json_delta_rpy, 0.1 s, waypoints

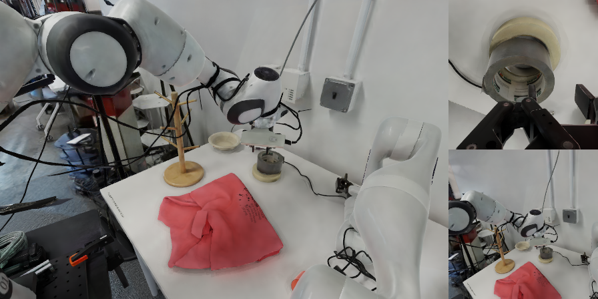R 790 171 122, 25 28 -93, -74 67 0, 47. Camera 292 -408 598, 43 73 -53, 86 -50 0

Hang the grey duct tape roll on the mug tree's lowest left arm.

{"arm": {"position": {"x": 8.4, "y": 13.1, "z": -35.2}, "rotation": {"roll": -0.3, "pitch": -0.2, "yaw": -0.1}}}
